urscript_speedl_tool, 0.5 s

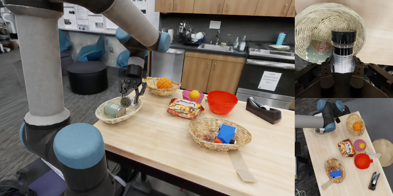R -73 376 669, -14 77 -63, 98 0 -21, 45. Camera 467, 1 48 88, 100 -2 0

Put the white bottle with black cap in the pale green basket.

speedl(in_tool([0.000, 0.000, 0.002, 0.00, -0.01, 0.00]), a=5)
rq_move(75)
